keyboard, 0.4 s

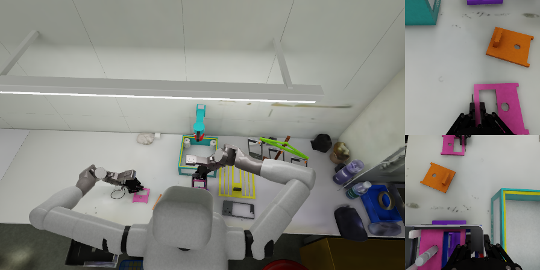R -15 1085 492, -50 86 4, 3 -3 100, 22. L -334 1220 467, 71 70 -3, -5 0 -100, 8. Camera 1235, 1 82 57, 100 -1 0

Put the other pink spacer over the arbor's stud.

R> a1 r1 x22 L> r26 s1 x8
